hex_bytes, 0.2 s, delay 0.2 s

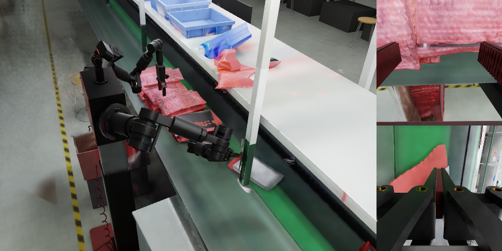R 292 1267 1537, 75 46 47, 40 -89 24, 0. L -182 1127 2048, 2 100 -2, 36 -3 -93, 86. Camera 1303, 0 56 83, 100 0 0

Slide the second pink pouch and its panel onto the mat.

80B7ED802800800800FFF800800800800800800000
